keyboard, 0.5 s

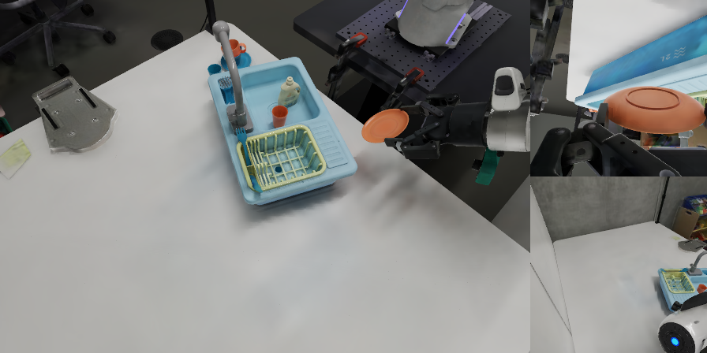R 275 487 373, -64 63 45, -51 10 -85, 87. Camera 657, 1 89 46, 100 -1 0

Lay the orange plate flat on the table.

> d5 f81 w1 e3 j5 x13
